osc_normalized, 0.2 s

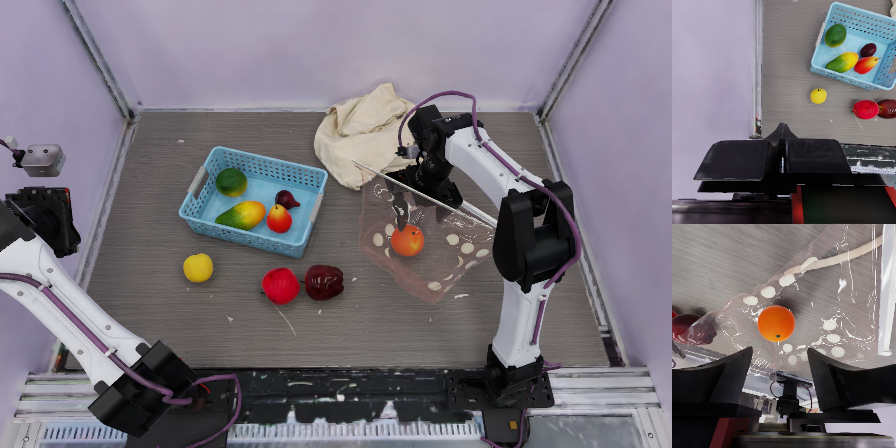R 334 -172 106, 3 16 -99, 30 -94 -14, 88. L 190 434 301, 68 6 -73, 3 -100 -6, 0. Camera -181 16 943, 52 -1 -86, -1 -100 0

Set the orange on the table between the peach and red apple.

[0.009, 0.055, -0.101, 0.024, -0.047, 0.010, -1.00, 0.000, 0.000, 0.000, 0.000, 0.000, 0.000, 1.00]
